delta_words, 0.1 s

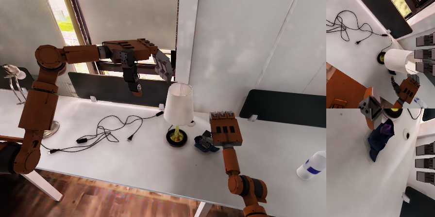R 257 666 514, 1 100 0, -85 1 -53, 108, tips -129 -34 145, -217 -156 115, -194 -188 112, -167 -214 99. L -78 330 510, -11 97 -22, 22 24 95, 115, tips -130 41 142, -208 171 111, -182 201 110, -153 225 98. Base. Camera 786, 0 66 75, 100 0 0

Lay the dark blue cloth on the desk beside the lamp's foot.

R right 28 up 15 near 33 tipaway 0 close 1m499499499r500500500 L left 1 up 1 tipaway 0 close 1t500500500i500500500m500500500r501499500 B500500500
